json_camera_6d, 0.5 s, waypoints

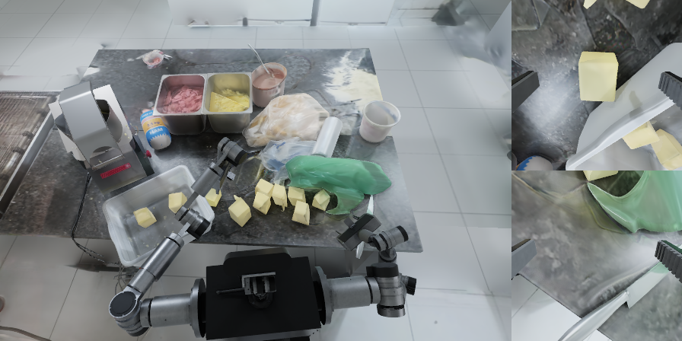R 392 236 1266, -4 -1 100, 76 -65 2, 92. L -151 57 1302, -12 49 86, -33 80 -50, 91. Camera 1313, -3 -55 -83
{"right": {"position": [0.392, 0.236, 1.266], "rotation": [-0.646, -0.763, -0.031, 0.762, -0.647, 0.024], "gripper": 0.092}, "left": {"position": [-0.151, 0.057, 1.302], "rotation": [0.937, 0.345, -0.060, -0.327, 0.802, -0.500], "gripper": 0.091}}

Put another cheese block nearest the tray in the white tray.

{"right": {"position": [0.392, 0.236, 1.265], "rotation": [-0.646, -0.763, -0.032, 0.762, -0.647, 0.023], "gripper": 0.092}, "left": {"position": [-0.116, 0.080, 1.325], "rotation": [0.985, -0.158, 0.066, 0.171, 0.894, -0.415], "gripper": 0.092}}
